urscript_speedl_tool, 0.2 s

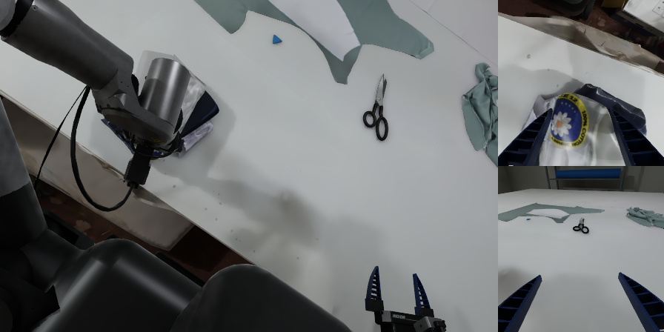R 542 710 -88, 18 26 95, 98 0 -18, 102. L -54 766 217, -13 99 2, -97 -13 20, 76. Camera 862, 24 95 22, 97 -24 0

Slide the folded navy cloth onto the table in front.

speedl(in_tool([0.044, -0.083, 0.081, -0.01, -0.32, -0.28]), a=5) # right
rq_move(18) # right
speedl(in_tool([-0.039, 0.006, -0.102, 0.30, 0.00, 0.04]), a=5) # left
rq_move(168) # left
